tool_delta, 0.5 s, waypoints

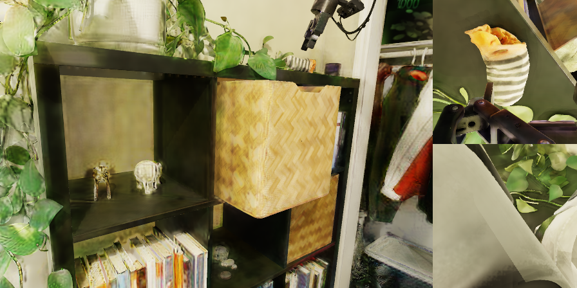R 299 -156 931, -30 95 11, -10 8 -99, 88. Camera -79, 1 19 98, 100 -3 0

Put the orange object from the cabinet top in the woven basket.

R500473501499496490499
